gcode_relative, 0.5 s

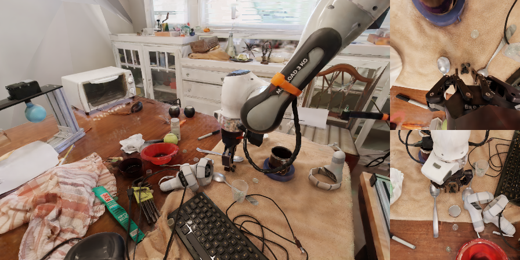R 558 8 29, -1 0 -100, -14 99 0, 41. Camera 381 537 512, 45 -73 -52, -85 -52 -1

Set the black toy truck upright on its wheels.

G91 G1 X0.2 Y0.4 Z-7.5 A0.0 B0.0 C0.0 S40.4
